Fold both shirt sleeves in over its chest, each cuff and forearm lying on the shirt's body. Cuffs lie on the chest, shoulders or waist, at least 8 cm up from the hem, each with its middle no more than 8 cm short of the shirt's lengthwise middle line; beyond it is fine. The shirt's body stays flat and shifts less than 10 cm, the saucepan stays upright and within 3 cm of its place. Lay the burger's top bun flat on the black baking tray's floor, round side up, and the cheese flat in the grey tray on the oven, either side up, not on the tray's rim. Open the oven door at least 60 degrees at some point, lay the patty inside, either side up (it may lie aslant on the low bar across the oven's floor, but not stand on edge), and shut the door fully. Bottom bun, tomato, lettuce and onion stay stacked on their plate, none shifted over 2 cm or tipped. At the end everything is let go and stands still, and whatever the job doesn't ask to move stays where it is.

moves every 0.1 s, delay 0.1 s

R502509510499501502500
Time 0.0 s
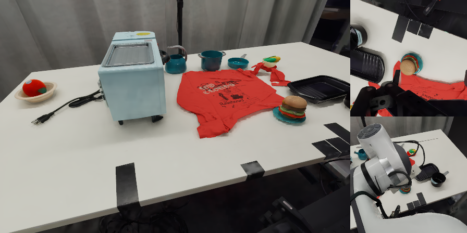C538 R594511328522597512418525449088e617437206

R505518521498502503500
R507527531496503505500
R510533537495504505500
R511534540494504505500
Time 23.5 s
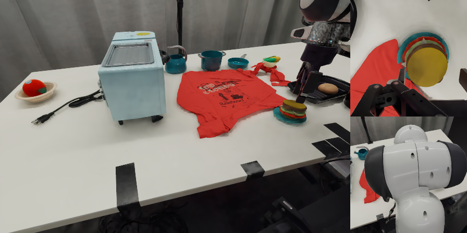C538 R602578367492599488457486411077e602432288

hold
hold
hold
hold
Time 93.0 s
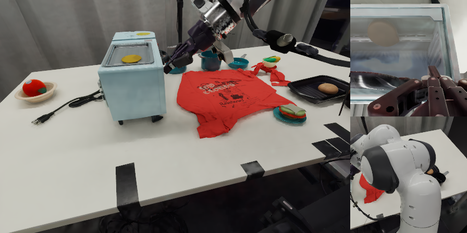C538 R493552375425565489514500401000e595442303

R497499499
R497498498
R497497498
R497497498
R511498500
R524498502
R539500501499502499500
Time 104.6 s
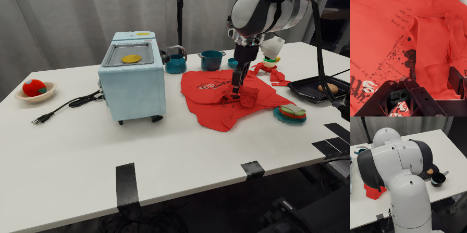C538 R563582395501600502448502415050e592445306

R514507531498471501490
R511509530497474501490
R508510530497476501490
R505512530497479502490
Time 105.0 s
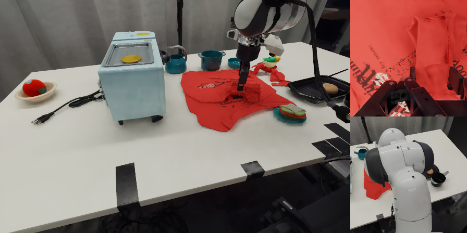C538 R568585403502600502471502404050e595450311

R503512530498481502490
R501509522498486502490
R501508520498487502490
R500506517498488502490
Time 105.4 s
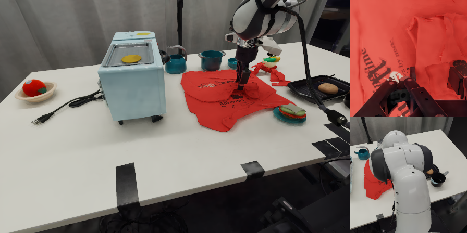C538 R570589411502600502487502401050e596456316

R500504517498488502490
R500503515498490502490
R501502513498491502490
R500502511498492502490
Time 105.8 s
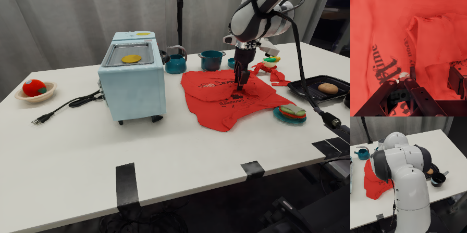C538 R570591415503600502495502400050e596460319

R500501510498492503490
R500501510498492503490
R500501509498492503490
R500500507498494502490
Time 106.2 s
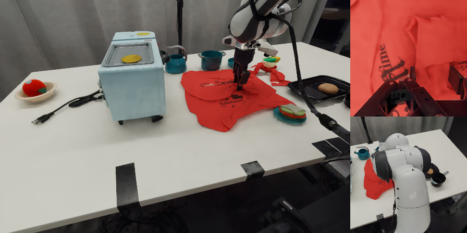C538 R571592418502600501500501400050e597463321

R500499505498495502490
R500499504498496502521
R500499503498497503521
R500499502499497503521
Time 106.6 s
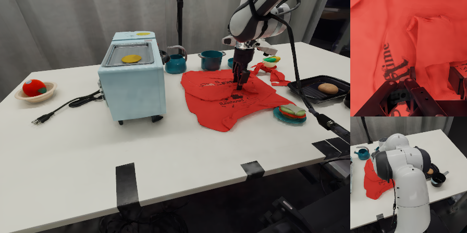C538 R571593419503600501503501400054e597464322

R500499501499497503514
R500498501499498502500
R499497500
R498497500
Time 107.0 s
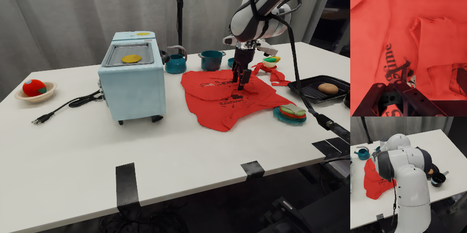C538 R571593420501600500505500400071e598465322

R498498499
R498500498
R500500498
hold
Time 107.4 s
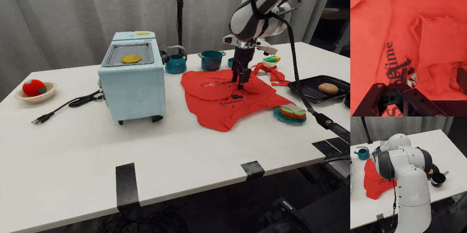C538 R571592420500600500505500400071e599465322

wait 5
R502491498500505501517
R503482497500509502517
R507468496500516503513
R512455494500522504500
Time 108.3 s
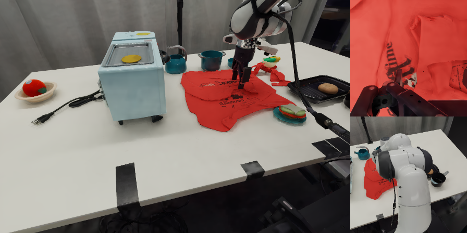C538 R571591420499600500502500400086e599464321

R518449490500526504500
R524450486500528504500
R526459484502528504500
R526468483504528505500
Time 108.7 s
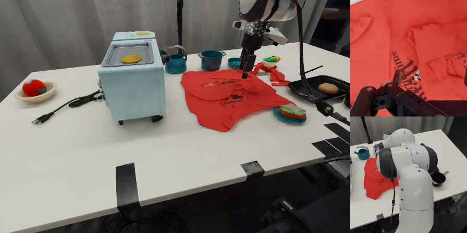C538 R575579420493600502479500402088e602457317

R526477485507528505500
R527482486508528505500
R530486486509528504500
R532488486509528505500
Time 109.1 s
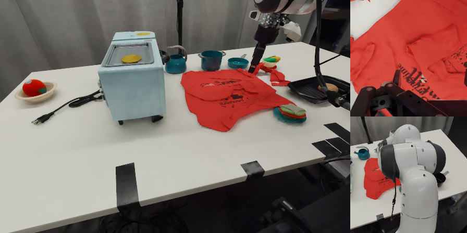C538 R583573418489599509454503411088e605450311

R535489487509528505500
R536490487509528505500
R537490487509528505500
R537490487509528505500
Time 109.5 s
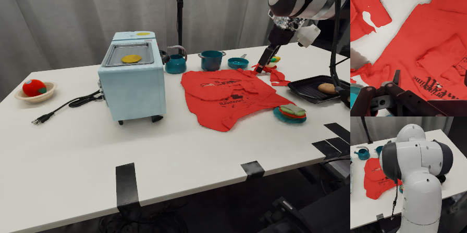C538 R593572417487597520433507426088e607445307

R536490488509528505500
R537490488509528505500
R536491489510528505500
R535491490510528505500
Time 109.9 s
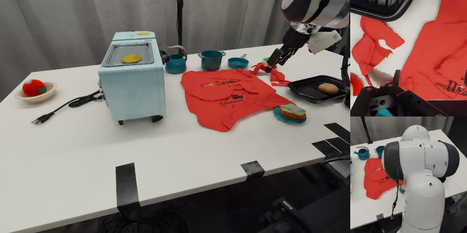C538 R603572415489594531415508447088e609442304

R532494493509528505500
R530497496509527506500
R527500501509527506500
R524504505509526506500
